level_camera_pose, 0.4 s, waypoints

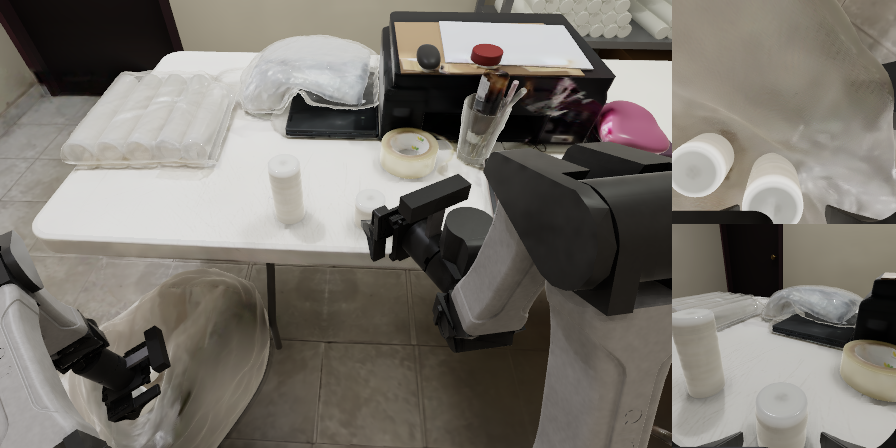R 75 474 439, -46 6 88, 89 0 47, 67. L -450 869 279, 21 98 6, 48 -4 -87, 74. Camera 514, -1 74 67, 100 1 0
R519618360454506588589500547067 L388717320521598506548496413074

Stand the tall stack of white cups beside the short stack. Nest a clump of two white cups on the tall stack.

R517622362455509589589501545068 L388720321521597509549497413074
